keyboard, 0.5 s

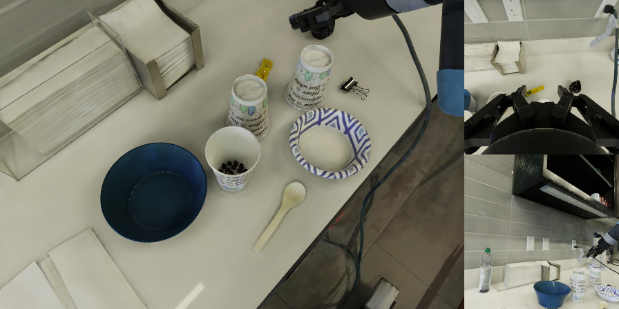R 127 347 437, -46 70 54, 77 0 64, 72. Camera 548, -1 89 45, 100 2 0

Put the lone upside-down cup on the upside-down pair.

> d3 f24 x1
